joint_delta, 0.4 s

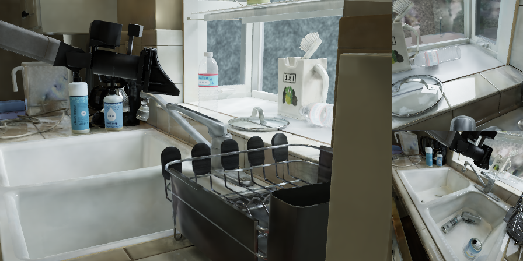R joints -8 129 110 10 17 4, 652 -140 200, 89 -42 -16, -43 -90 -3, 14. Camera 230 -1050 320, 46 86 -21, 88 -47 0

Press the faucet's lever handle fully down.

R496524463526494494501
